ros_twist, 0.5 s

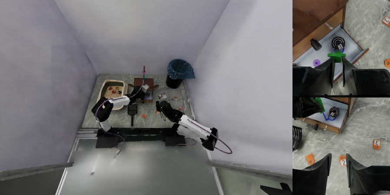R 219 -150 170, 82 27 -51, 31 -95 0, 35. L 357 -31 121, 63 -59 -50, -68 -73 0, 13. Camera -164 2 957, 50 -5 -86, -2 -100 4

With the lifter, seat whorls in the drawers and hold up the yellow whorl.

right_twist: {linear: {x: 0.000, y: 0.000, z: 0.000}, angular: {x: 0.00, y: 0.00, z: 0.00}}
right_gripper: {position: 0.035}
left_twist: {linear: {x: -0.030, y: 0.029, z: 0.052}, angular: {x: 0.02, y: 0.01, z: 0.00}}
left_gripper: {position: 0.000}
